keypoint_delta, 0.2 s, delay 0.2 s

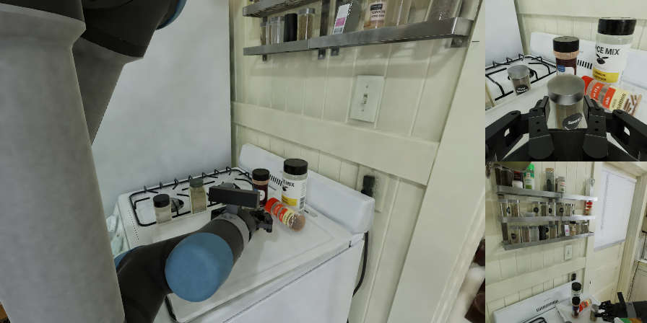R 16 322 493, 26 30 92, 96 0 -27, 41. Camera 453, 0 36 93, 100 0 0

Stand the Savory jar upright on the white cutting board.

R500503500539499489461499511
